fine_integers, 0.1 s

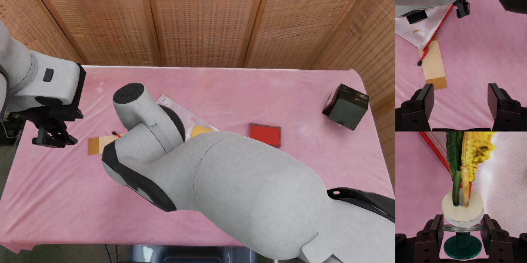R 418 109 106, -19 -10 -98, 40 -92 2, 35. L 414 259 390, 0 0 -100, -100 -2 0, 50. Camera 230 -12 851, 37 1 -93, 4 -100 1
41848,10850,10595,30014,6159,-3259,3479,41384,25931,39043,22425,-21950,47,5023

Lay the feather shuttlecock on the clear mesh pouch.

45812,10816,9952,30123,6029,-3748,0,41393,25930,39056,22429,-21960,32,5030
